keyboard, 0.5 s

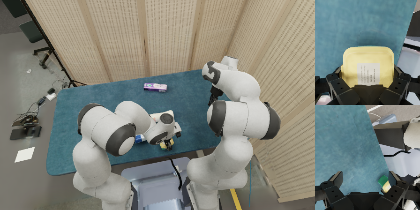R 309 958 606, -22 89 -40, -25 -45 -86, 85. L 34 1136 451, 0 100 0, 38 0 -93, 81. Camera 1176, -1 83 55, 100 2 0

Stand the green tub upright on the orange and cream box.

R> x1 L> d1 x55
